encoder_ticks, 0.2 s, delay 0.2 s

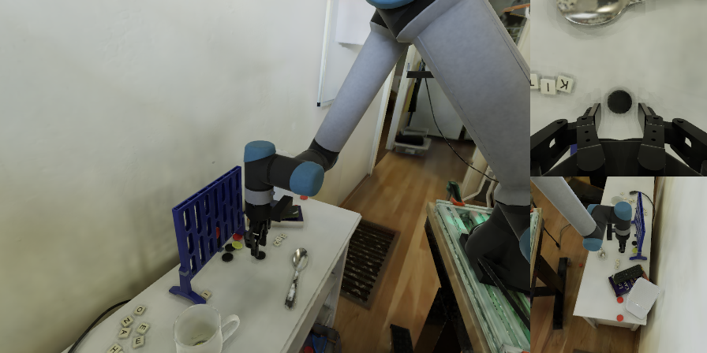R joints -194 -50 117 -157 -90 170, 543 6 37, 0 0 -100, 6 100 0, 43. Camera 323 548 525, 32 -85 -42, -93 -36 1
-157,1480,3380,259,1026,3981,43

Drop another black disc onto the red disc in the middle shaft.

-156,1490,3380,250,1026,3982,43
